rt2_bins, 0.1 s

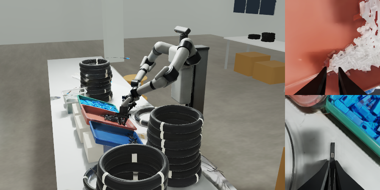R 389 -109 17, 45 46 -76, 72 -70 0, 9. L 509 192 53, 25 42 -87, -94 32 -11, 17. Camera 918 1699 844, -32 -88 -34, -94 34 0

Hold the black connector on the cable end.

0 128 128 128 128 128 128 255 128 128 128 128 128 128 208
